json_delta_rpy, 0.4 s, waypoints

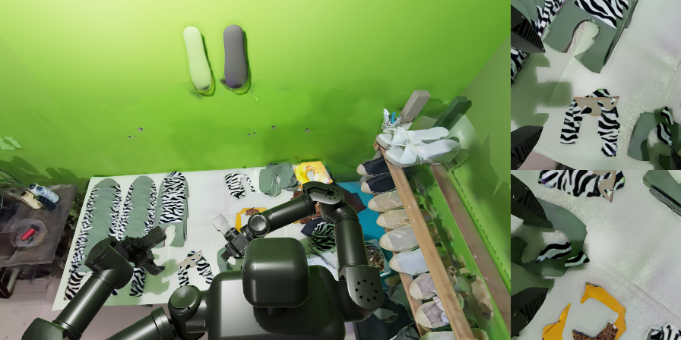R 260 118 74, 17 11 -98, 61 -79 2, 87. L 231 419 111, 12 -23 -97, -88 -47 0, 94. Camera -90 49 1233, 54 -3 -84, -6 -100 -1

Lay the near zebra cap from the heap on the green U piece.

{"right": {"position": {"x": 1.8, "y": 0.8, "z": 11.3}, "rotation": {"roll": 0.6, "pitch": -0.4, "yaw": 0.5}, "grip": 1.00}, "left": {"position": {"x": 0.1, "y": -0.1, "z": 0.1}, "rotation": {"roll": 0.1, "pitch": 0.0, "yaw": 0.1}}}
